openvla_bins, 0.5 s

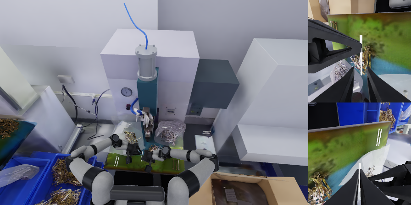R -87 419 1106, -66 43 62, -74 -51 -44, 2. L -107 386 1125, 68 55 49, -73 44 52, 20. Camera 1201, 0 -69 -72

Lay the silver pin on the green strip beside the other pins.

128 128 128 128 128 128 1 135 134 134 128 127 128 0
